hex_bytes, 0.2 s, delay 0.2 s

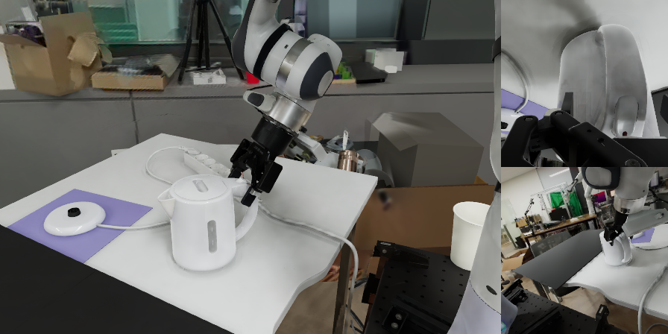R -28 403 739, -51 83 -23, 40 0 -92, 85. Camera 529, 0 42 91, 100 0 0

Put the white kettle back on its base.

800800800800800800B9F
